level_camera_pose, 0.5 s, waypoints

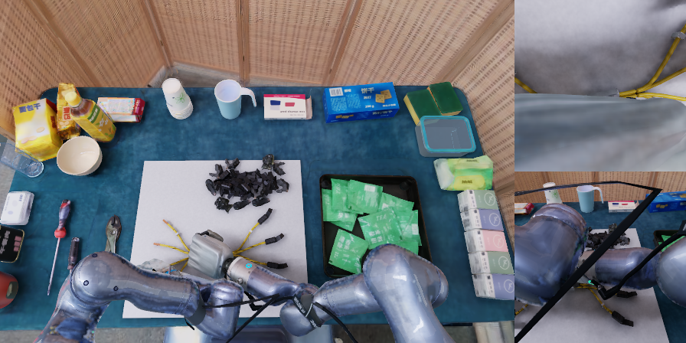R -112 813 95, -1 100 1, -98 -1 19, 10, tips -21 94 110, -38 109 135, -48 81 99, -53 75 77, -67 75 62. L -243 822 0, -1 90 -43, -72 29 63, 14, tips -2 92 115, 16 109 143, 21 86 90, 34 80 75, 51 84 68. Camera 840, 0 93 37, 100 0 0
R472703274499600501402499519010t500500500i500500500m500500500r500500500l500500500 L439706250499590457428529563014t500500500i500500500m500500500r500500500l500500500

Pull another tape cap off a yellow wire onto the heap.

R472703274499600501402499519009t500500501 L433700244499590456428529563005
